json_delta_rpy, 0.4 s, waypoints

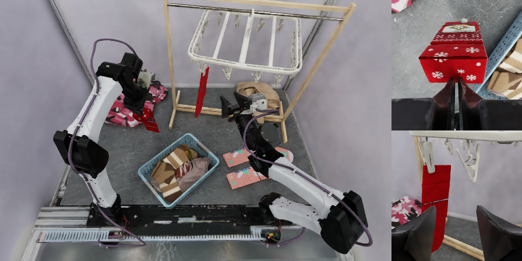R 314 -134 374, 86 33 38, 35 -94 1, 49. L 347 203 247, 34 -13 -93, -34 -94 0, 3. Camera -193 1 891, 57 -2 -82, -1 -100 2

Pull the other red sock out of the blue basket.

{"right": {"position": {"x": 0.0, "y": 0.0, "z": -0.2}, "grip": 0.59}, "left": {"position": {"x": 48.0, "y": -0.5, "z": -11.0}, "rotation": {"roll": -3.6, "pitch": -7.2, "yaw": -2.6}, "grip": 0.00}}
